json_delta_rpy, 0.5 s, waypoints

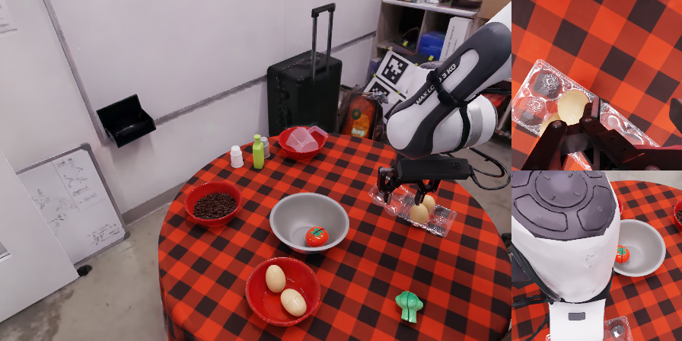R 515 -160 117, -3 2 -100, 75 66 -1, 63. Camera 292 494 718, 59 -51 -62, -68 -73 -5

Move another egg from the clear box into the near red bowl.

{"arm": {"position": {"x": -17.2, "y": -95.8, "z": -6.7}, "rotation": {"roll": -1.2, "pitch": -1.5, "yaw": -8.8}}}
